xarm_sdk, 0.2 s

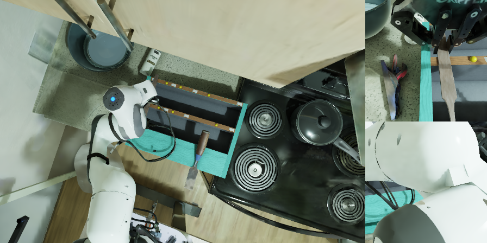R 692 200 118, 21 -12 -97, 6 -99 13, 22. Camera 597 6 1172, 4 2 -100, 35 -94 0
arm.set_servo_cartesian([691.6, 199.9, 118.1, 172.2, -11.7, 4.8])
arm.set_gripper_position(212)

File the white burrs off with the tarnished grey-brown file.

arm.set_servo_cartesian([739.3, 203.0, 110.1, 171.7, -11.8, 4.7])
arm.set_gripper_position(0)
